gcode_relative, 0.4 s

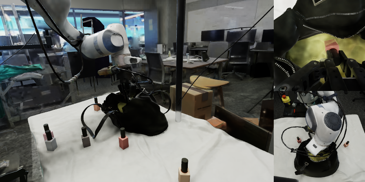R 663 137 108, 1 -21 -98, -2 98 -21, 17. Camera 322 -468 395, 51 80 -32, 83 -55 -5

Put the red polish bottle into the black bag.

G91 G1 X-0.7 Y0.0 Z1.0 A0.0 B0.0 C0.0 S0.3
